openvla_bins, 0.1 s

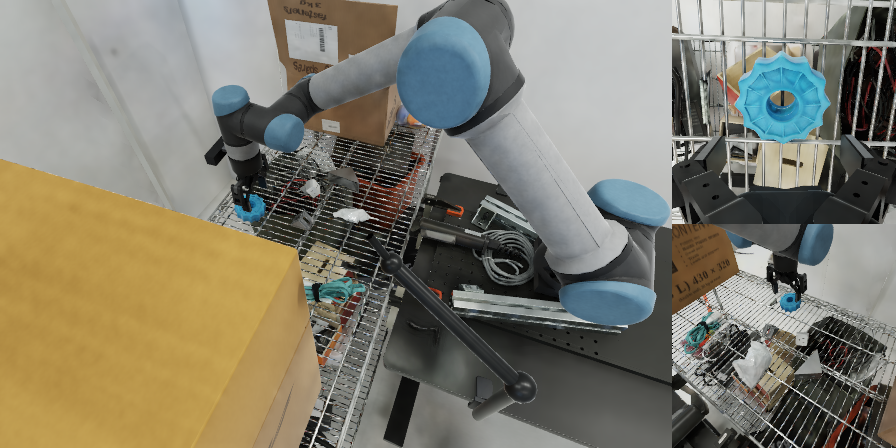R -213 -71 976, 2 65 76, 32 -73 61, 85. Camera 770, -1 -64 -77

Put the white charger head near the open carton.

135 123 132 128 124 123 255
